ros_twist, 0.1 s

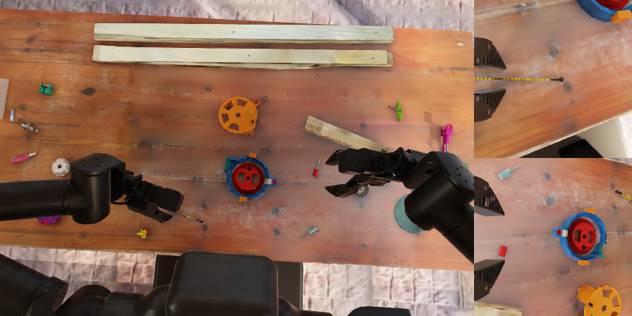R 340 -253 125, 0 42 -91, 100 0 0, 59. L 234 176 21, -8 -24 -97, -96 28 0, 27. Camera 141 -22 1122, 22 2 -97, 7 -100 0

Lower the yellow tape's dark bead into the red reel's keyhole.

right_twist: {linear: {x: 0.000, y: 0.000, z: 0.000}, angular: {x: 0.00, y: 0.00, z: 0.00}}
right_gripper: {position: 0.060}
left_twist: {linear: {x: 0.003, y: -0.002, z: -0.005}, angular: {x: 0.00, y: 0.00, z: 0.00}}
left_gripper: {position: 0.023}
